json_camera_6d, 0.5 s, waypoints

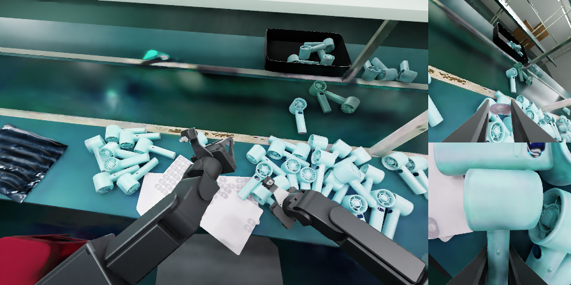R 197 207 609, -19 32 93, 71 -61 36, 22. L 32 -1 511, 42 -60 67, 72 -22 -65, 26. Base. Camera 657, 0 -50 -87
{"right": {"position": [0.197, 0.207, 0.609], "rotation": [-0.680, -0.726, 0.107, 0.708, -0.610, 0.355], "gripper": 0.022}, "left": {"position": [0.032, -0.001, 0.511], "rotation": [-0.544, -0.765, -0.343, 0.724, -0.221, -0.654], "gripper": 0.026}, "base": [0.000, 0.000, 0.000]}

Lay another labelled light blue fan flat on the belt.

{"right": {"position": [0.186, 0.194, 0.572], "rotation": [-0.635, -0.759, 0.144, 0.715, -0.506, 0.483], "gripper": 0.000}, "left": {"position": [0.032, -0.001, 0.511], "rotation": [-0.544, -0.766, -0.342, 0.724, -0.222, -0.654], "gripper": 0.022}, "base": [0.000, 0.000, 0.000]}
